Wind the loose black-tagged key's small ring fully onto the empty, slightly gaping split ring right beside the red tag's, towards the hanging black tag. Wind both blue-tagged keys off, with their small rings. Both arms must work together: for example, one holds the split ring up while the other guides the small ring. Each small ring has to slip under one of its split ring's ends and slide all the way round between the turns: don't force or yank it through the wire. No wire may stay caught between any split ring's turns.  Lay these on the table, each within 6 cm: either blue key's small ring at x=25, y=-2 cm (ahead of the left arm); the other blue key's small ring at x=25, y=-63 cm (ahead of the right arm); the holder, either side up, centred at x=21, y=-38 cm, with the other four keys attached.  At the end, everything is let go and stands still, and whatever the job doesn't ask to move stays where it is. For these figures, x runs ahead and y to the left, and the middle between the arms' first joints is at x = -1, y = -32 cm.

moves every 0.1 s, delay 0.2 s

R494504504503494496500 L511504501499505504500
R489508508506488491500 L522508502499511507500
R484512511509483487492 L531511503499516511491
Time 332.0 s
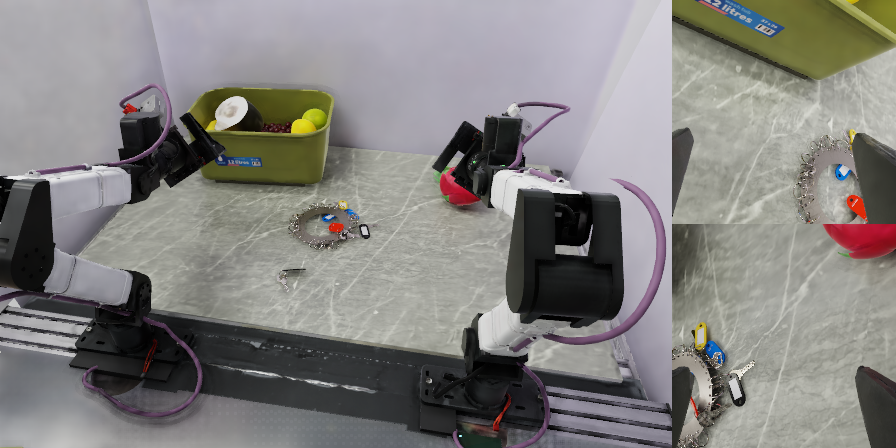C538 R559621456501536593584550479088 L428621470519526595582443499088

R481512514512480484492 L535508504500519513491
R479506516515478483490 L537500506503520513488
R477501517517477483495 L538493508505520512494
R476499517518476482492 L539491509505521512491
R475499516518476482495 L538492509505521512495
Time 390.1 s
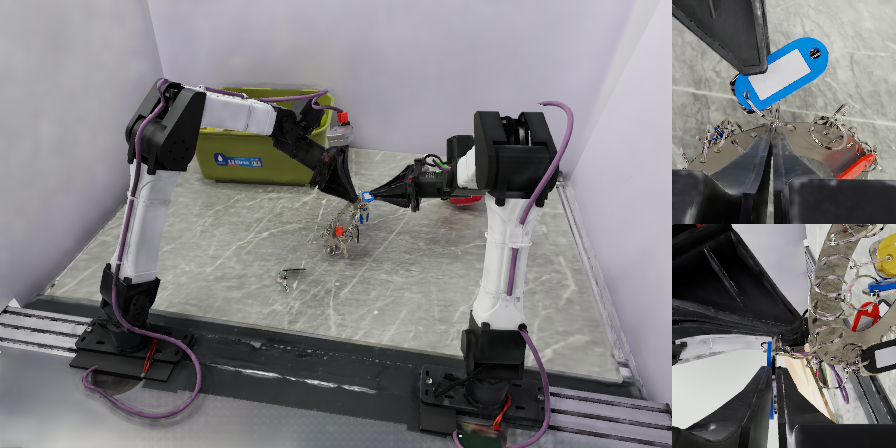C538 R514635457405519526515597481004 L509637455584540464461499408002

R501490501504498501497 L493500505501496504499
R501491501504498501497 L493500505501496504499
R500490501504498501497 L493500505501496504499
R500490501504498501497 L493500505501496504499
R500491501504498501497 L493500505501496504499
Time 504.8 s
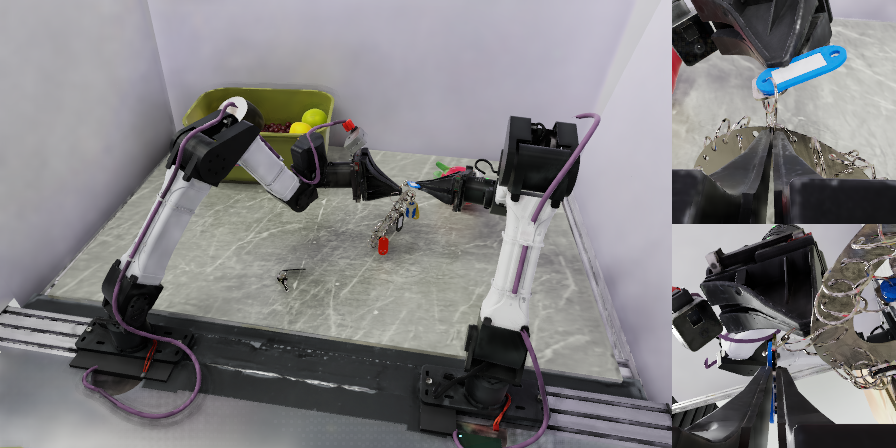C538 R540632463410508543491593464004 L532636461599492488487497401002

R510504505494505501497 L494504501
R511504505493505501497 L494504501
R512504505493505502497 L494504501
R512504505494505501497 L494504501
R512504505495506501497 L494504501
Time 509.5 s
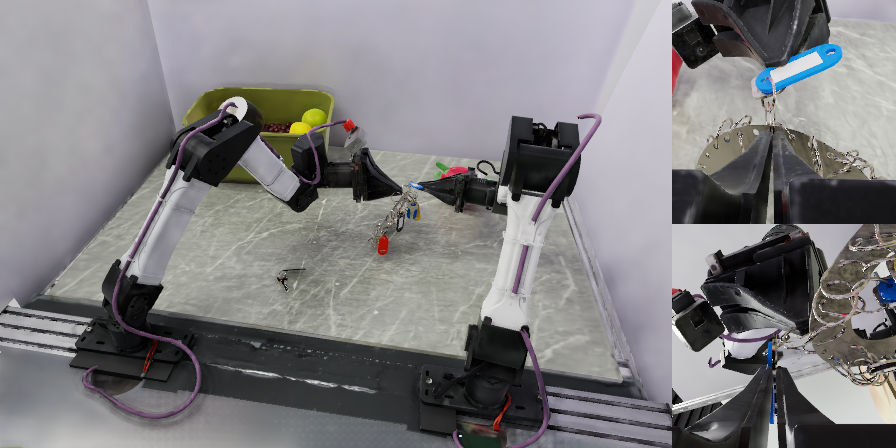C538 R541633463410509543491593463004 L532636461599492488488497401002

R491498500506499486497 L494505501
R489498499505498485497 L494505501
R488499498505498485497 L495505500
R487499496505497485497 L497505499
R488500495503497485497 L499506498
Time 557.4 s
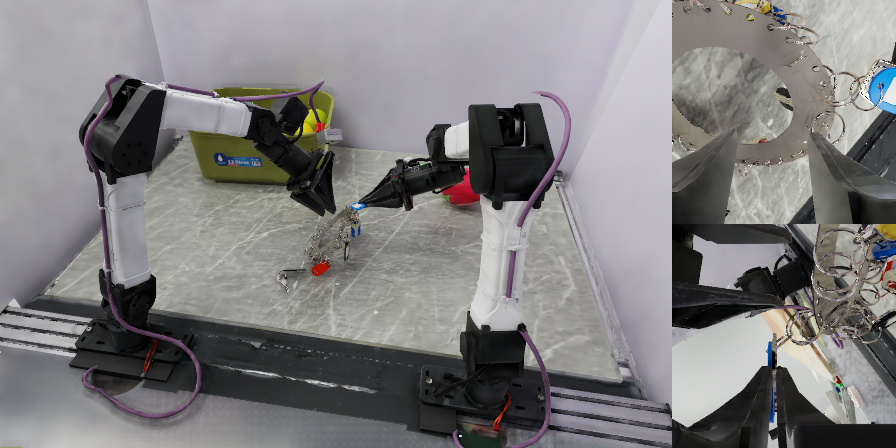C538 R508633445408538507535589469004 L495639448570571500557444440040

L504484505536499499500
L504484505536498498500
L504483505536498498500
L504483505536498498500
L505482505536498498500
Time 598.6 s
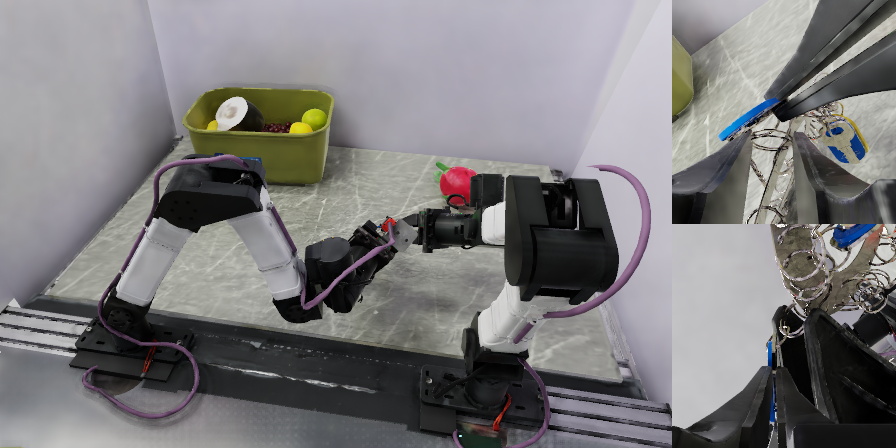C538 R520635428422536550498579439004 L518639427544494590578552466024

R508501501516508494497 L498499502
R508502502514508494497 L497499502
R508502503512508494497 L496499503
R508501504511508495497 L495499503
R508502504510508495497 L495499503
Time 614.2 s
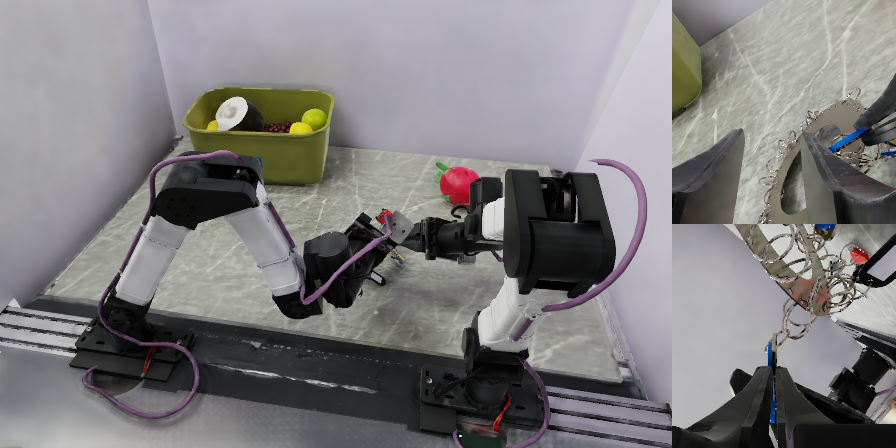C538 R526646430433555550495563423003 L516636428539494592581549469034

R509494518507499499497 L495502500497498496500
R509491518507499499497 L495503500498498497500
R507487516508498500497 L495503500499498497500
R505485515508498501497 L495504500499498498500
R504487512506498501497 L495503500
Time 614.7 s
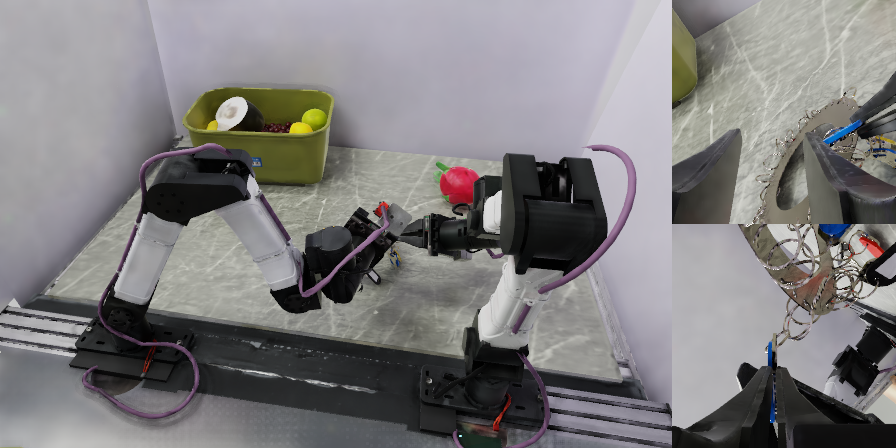C538 R525643432426548547495565424003 L516635429538496592583545468035

R505494510503499500497 L495502500
R504499510500500499497 L496501500
R502501509500500497497 L496500501
R500503508499501496497 L497500501
R500505508498502496497 L497500501
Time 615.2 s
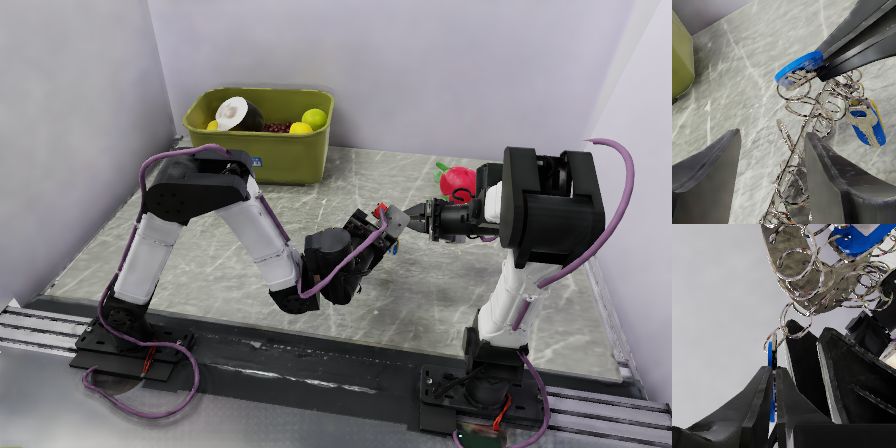C538 R523634434418537543494571429003 L515636428538497592583544467036

R499506508497502496497 L498500501
R499507508497502496497
R500507509496503495497
R500507509496503495497
R500507509496503495497
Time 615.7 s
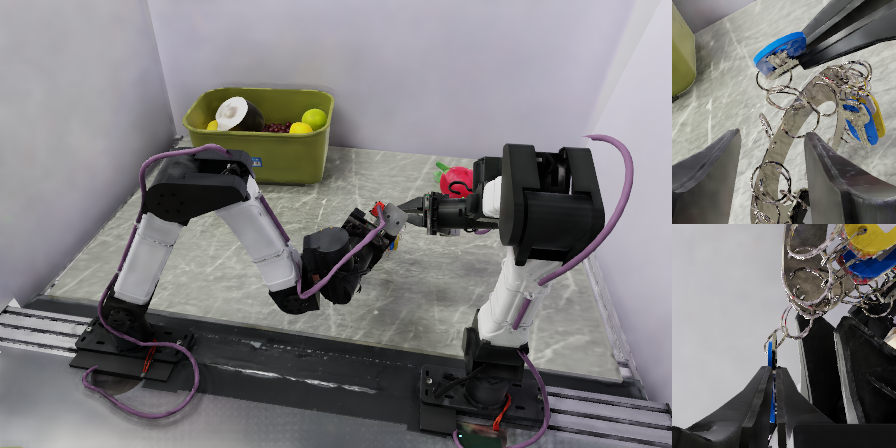C538 R521630434414533540496572431003 L515636429537496593585542468036

R500508509496503495497 L500502500
R502510508495504495497
R503512508495505495497
R505513508495506494497
R505514509495506494497
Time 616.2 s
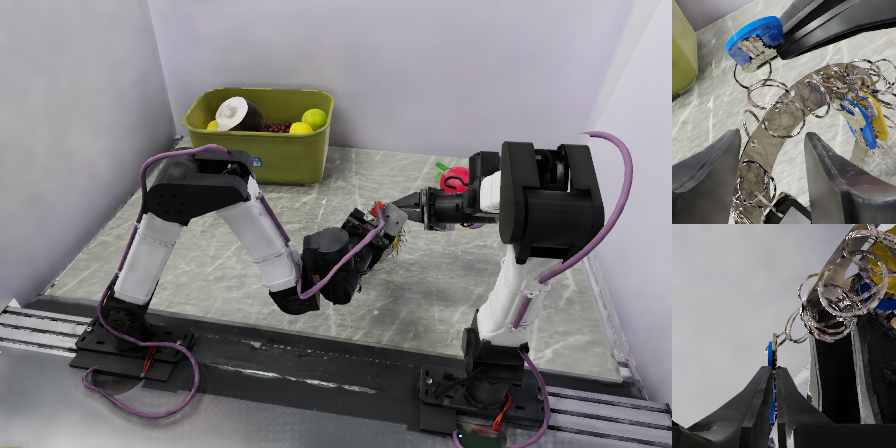C538 R519628434412531537497573431004 L514636429536496593585542469036

R505514509495507494497
R505514509495507494497
R505513508496506494497
R505512508497506493497
R505511508498506494497
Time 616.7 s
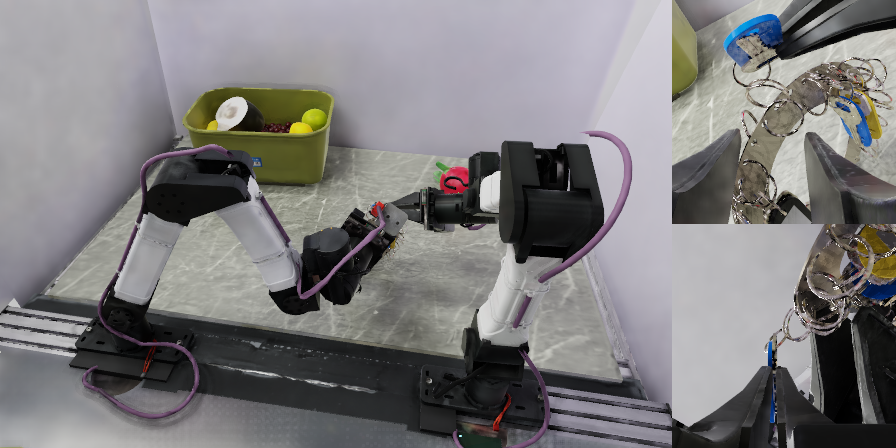C538 R519629434412532536497571430004 L514636429536496593585543469036

R504509507500505494497
R503507505500504496497
R503506503500503497497
R502504502
R501502500
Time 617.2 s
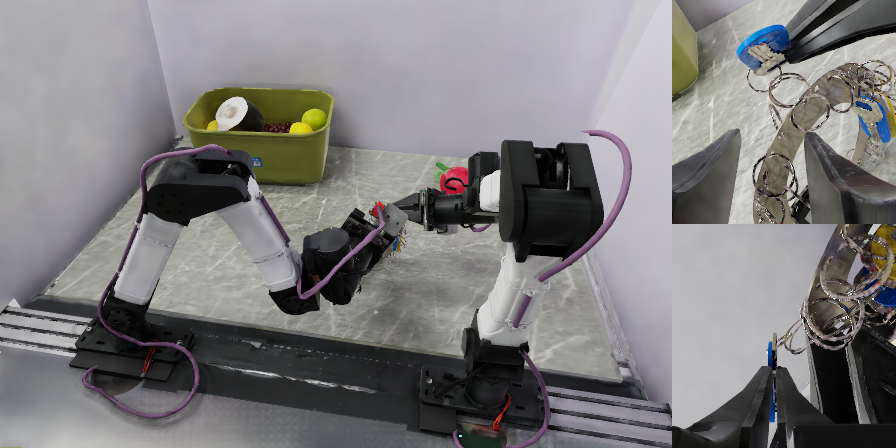C538 R520631436415536539497570428004 L514636429536496593585543469036

hold
hold
hold
hold
hold
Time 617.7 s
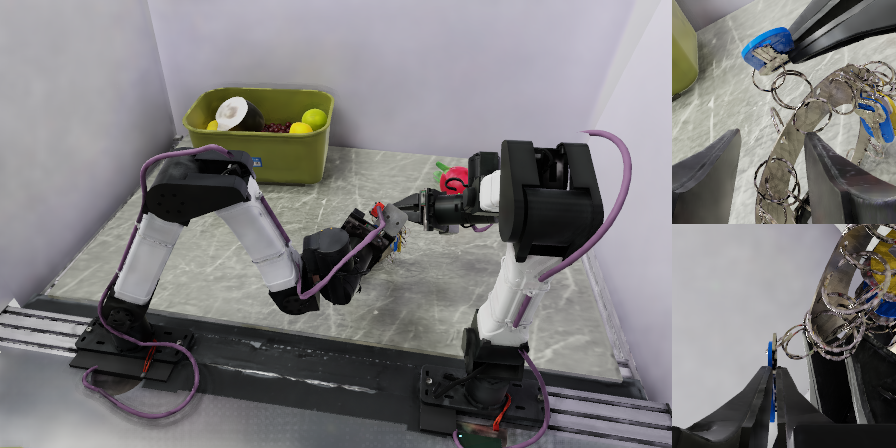C538 R520631436416537540497569428004 L514636429536496593585543469036

hold
hold
hold
hold
hold
hold
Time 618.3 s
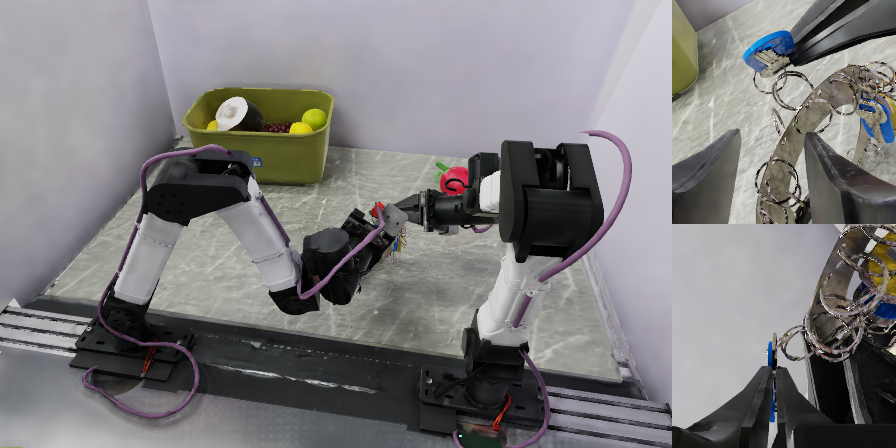C538 R520632436416537540497570428004 L514636429536496593585543469036

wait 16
R501500499 L502499501497502500500
R502499498 L504498501495503499500
R503499497 L505496501493504498500
R503499496 L506489500491505495500
R504500496 L506484501490505493500
R505500496 L506484503490504493500
R504500496 L506486505489503494500
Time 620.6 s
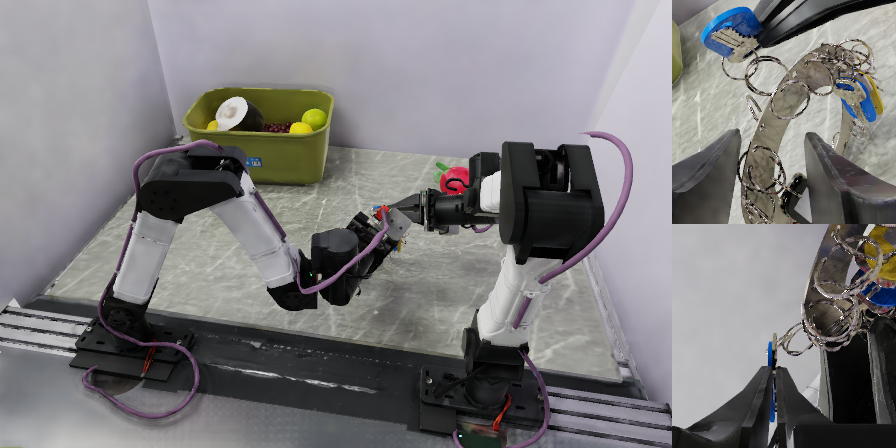C538 R521631436416537540496569428004 L516639427541503591581545462036

R503500497 L506487506489503494500
R502500498 L508484506489503493500
L509479506490503491500
L508477505492501491500
L506478504495500491500
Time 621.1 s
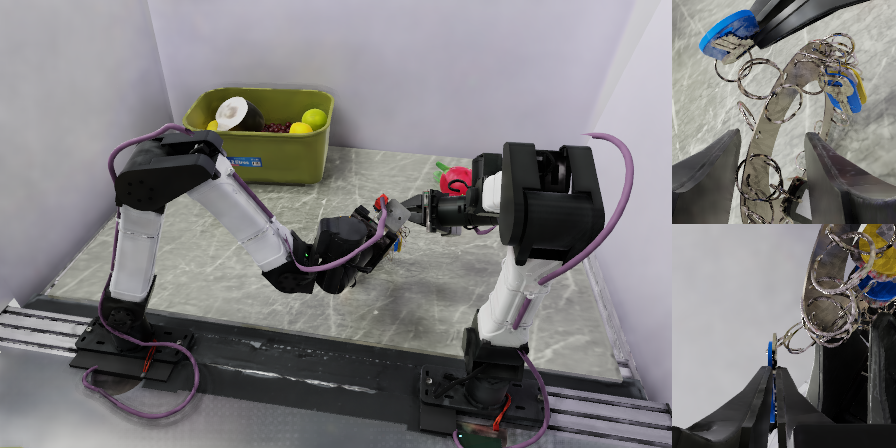C538 R521631435416537540496569427004 L517640428547514587577541452036

L505478504497499492500
L504477505498498491500
L504475506499497491500
L503475506500497491500
R500498502 L502481504500498493500
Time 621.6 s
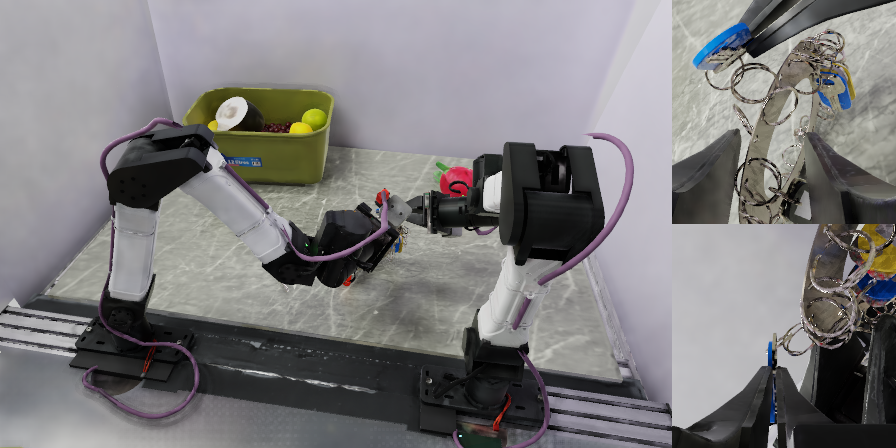C538 R522631434416537539497569428004 L518639428549519585576538447036

R500498502 L499492502500498497500
R500499502
L499502501
L499502501
L499502501
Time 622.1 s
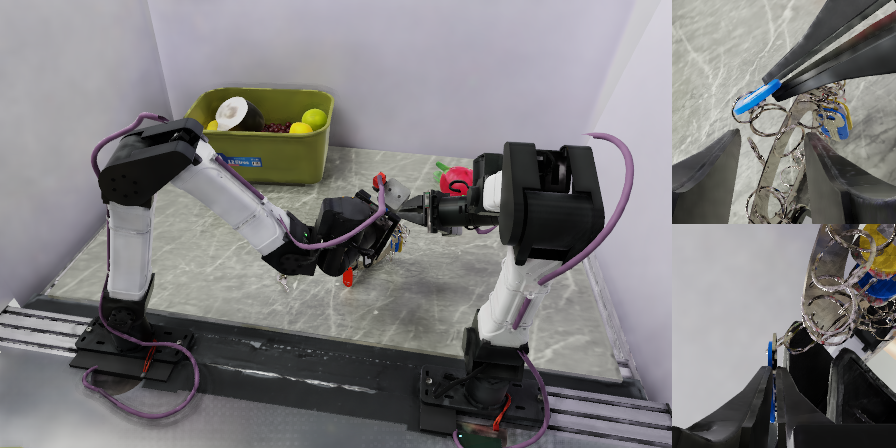C538 R522631434416537539497569428004 L519633428550516585579531448036

L499502501
L499503501
L500503500
L500503500
L500503500
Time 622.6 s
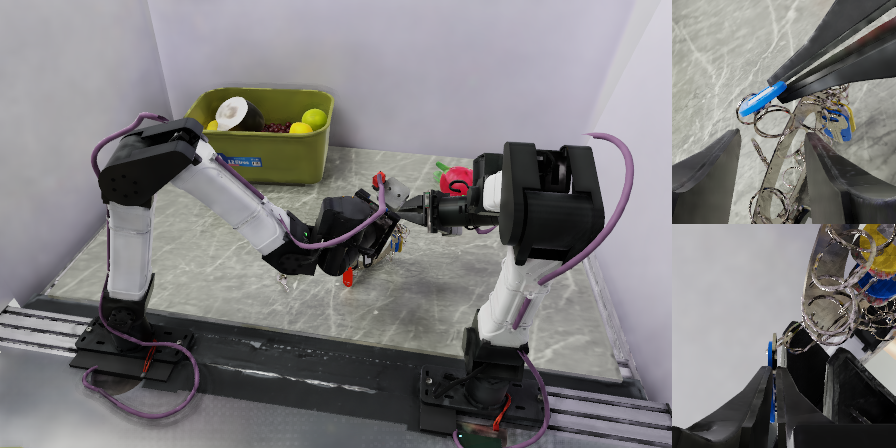C538 R522631434416537539497569428004 L519633429549516586580531449036

L500503500
R500499501 L501503501499498499500
R500499500 L502504503498496498500
R501498500 L503504504497494497500
R501498500 L503507504497493498500
R501498500 L501510505496493498500
L500511505496492499500
L498510504497494500500
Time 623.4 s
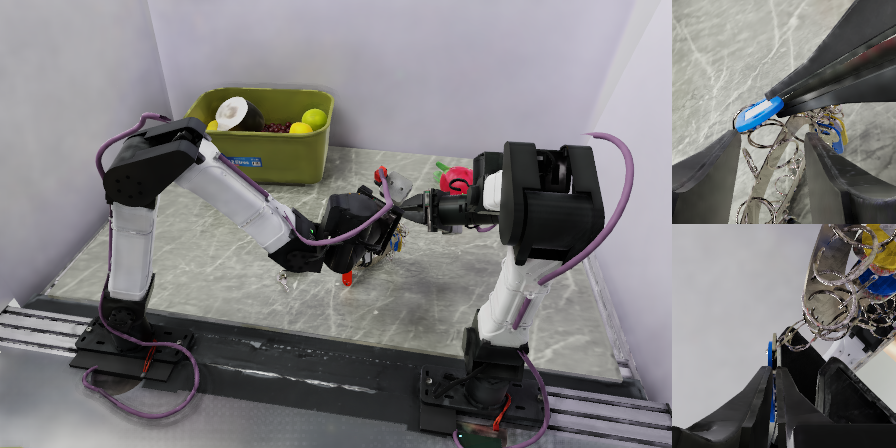C538 R522630435416537540497570429004 L521632430545515588584526453036

R500500498 L498509502498496501500
R500501498 L497509501
R500500498 L497509501
L498508501
L499507501
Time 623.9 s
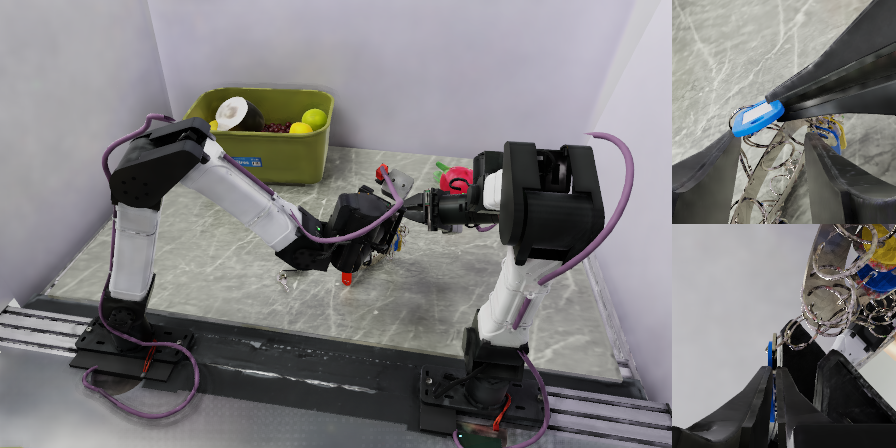C538 R522630435416537540497570429004 L521632431541516590587523457036

L499505501
L499503500
L500503500
L500503500
L500503499
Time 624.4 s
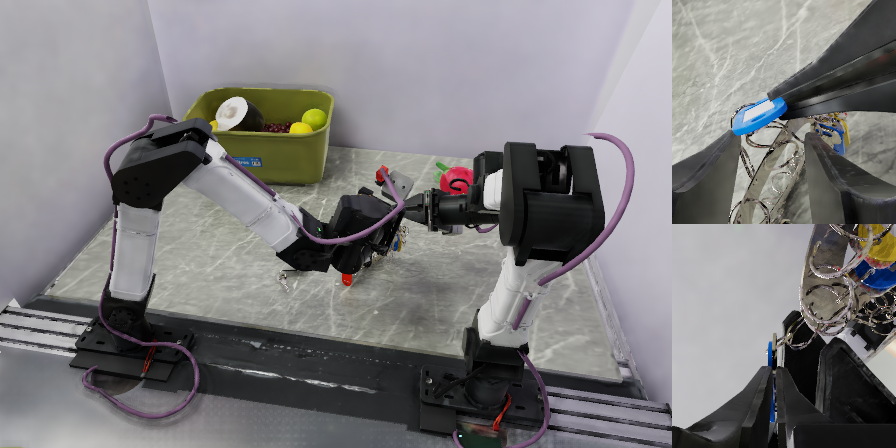C538 R522630434416537539497569428004 L521633431540517590587524457036

hold
hold
L501498499
L500498499
L501498499
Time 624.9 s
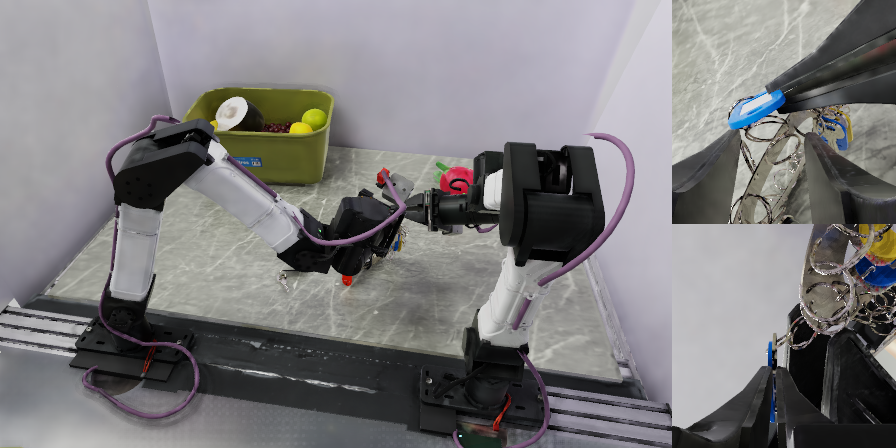C538 R522630434416537539497569428004 L520635431539518590587525458036

L501498499
L500498499
L500498499
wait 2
L500496500500500499494
L500495502500500499494
L500494502500500499494
L501493502
L500493502
L501493502
L501493502
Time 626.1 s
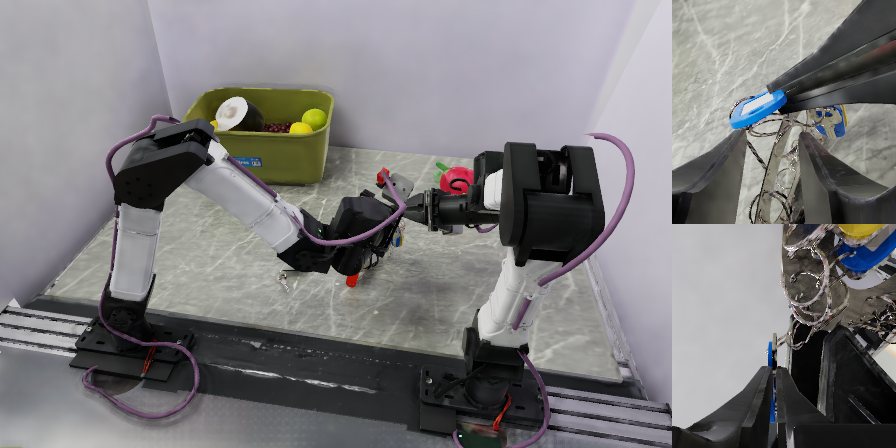C538 R522630435416537539497569428004 L520635431539517590587525458030

L501493502
L501493502
L501493502
L501493501
L501493501
L501494500
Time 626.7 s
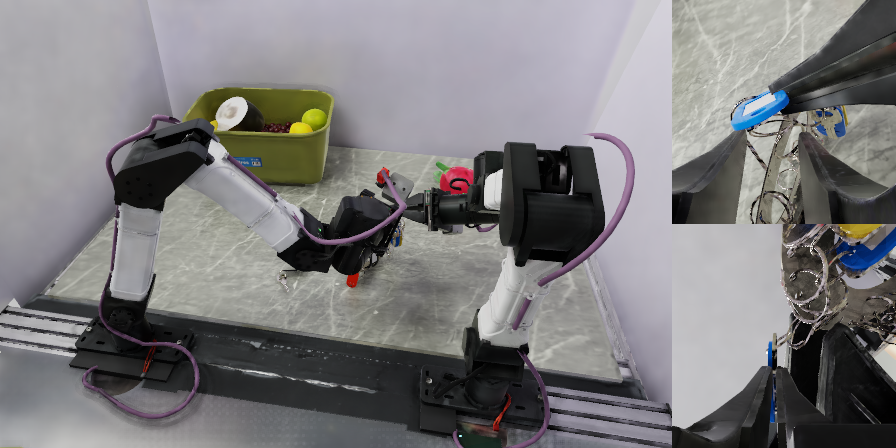C538 R522630435416537540497570428004 L520635432539518591587526458030

L500495500
L500497500
hold
hold
hold
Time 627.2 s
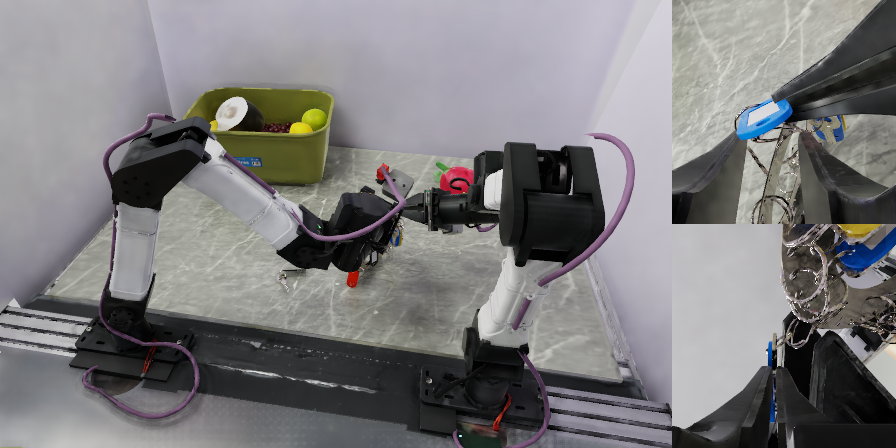C538 R522630435416537540497570429004 L520633432539517590587525458030

R500501499500502500497 L501500501501499499500
R500501499499504500497 L501500502503497498500
R500501499500506500497 L501500502504495498500
R500502500499508500497 L502500503505493497500
R501503502499509499497 L502502503506492497500
R502503505499510499497 L502507502506491498500
R501503505499508499497 L501510501505493500500
R500503504499505499497 L500508499503494500500
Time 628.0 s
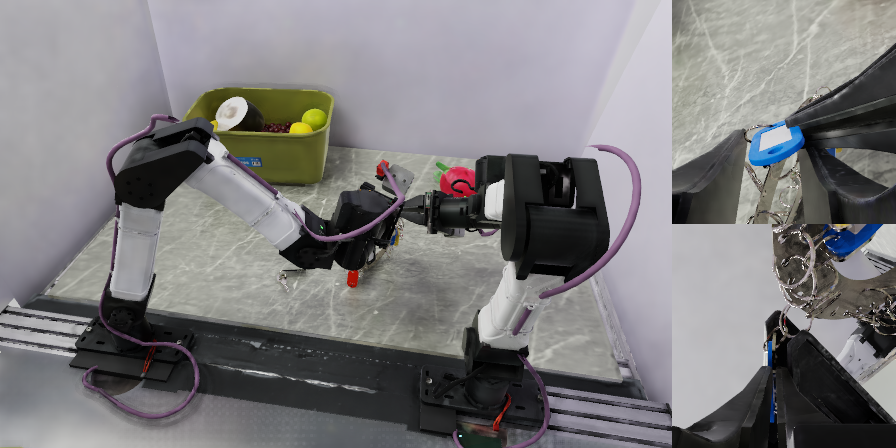C538 R522629434419536546492570429004 L521631433536513593590523462030

R499503503499503499497 L500508498502496500500
R499503503 L500508497501497501500
R498503502 L500509497501497501500
R498503501 L500509498
R499503500 L500508498
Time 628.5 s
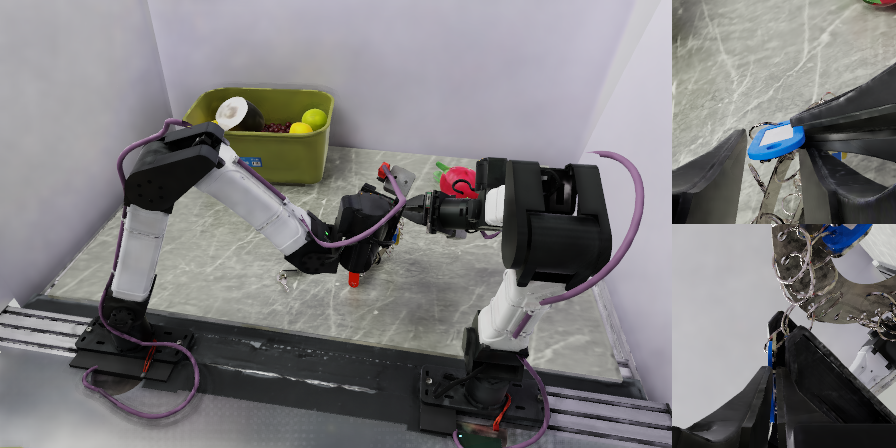C538 R523629435421536550488570430004 L521631434531509595592523467030

R501502500 L500506498
R501501501 L500504498
L500503499
L500503499
L500503499
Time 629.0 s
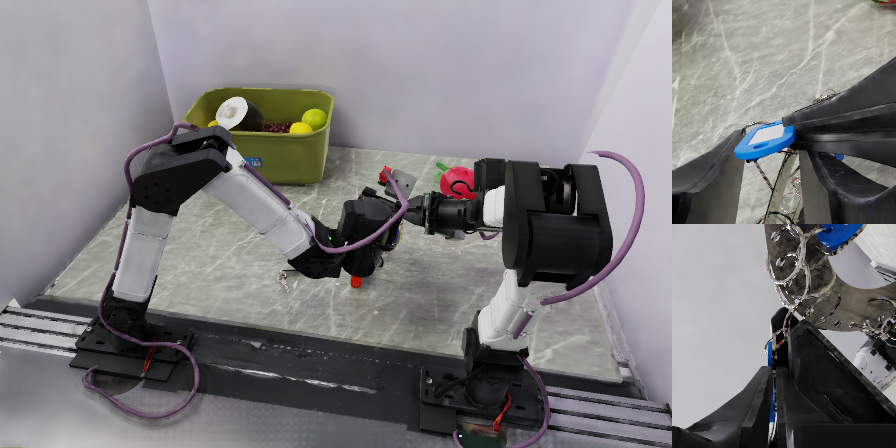C538 R522630435421537549488570429004 L521632434529509595592523470030

L500502499
L500502499
L500502500
L500502500
hold
L500502500
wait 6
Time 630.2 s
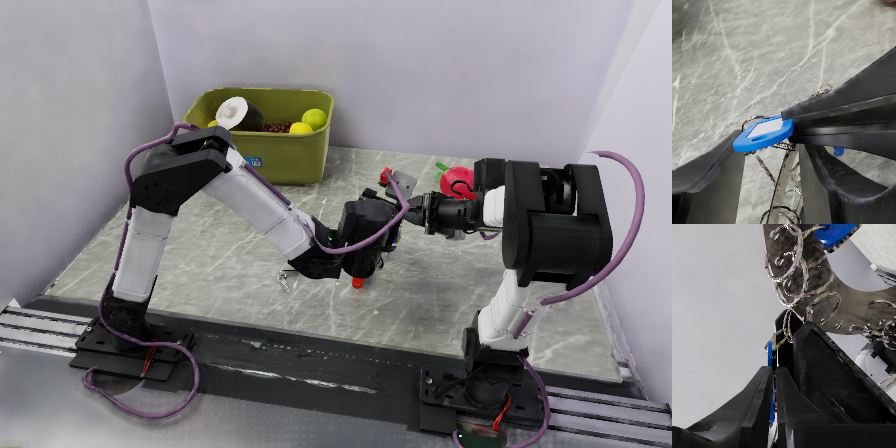C538 R522630435422537550488570429004 L521632434529509595592525469030

hold
hold
L500500499500501500507
L500500498500501500507
R504501499500499500497 L503502497502502501506
R508502499500498500497 L506504496503503502500
